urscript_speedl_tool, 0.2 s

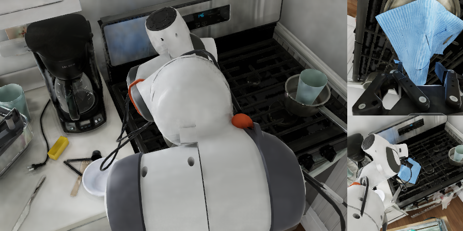R 66 718 722, 28 91 30, -74 0 67, 65. Camera 969, -1 76 66, 100 1 0

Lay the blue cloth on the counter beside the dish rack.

speedl(in_tool([0.001, 0.002, 0.083, 0.00, -0.01, 0.01]), a=5)
rq_move(64)
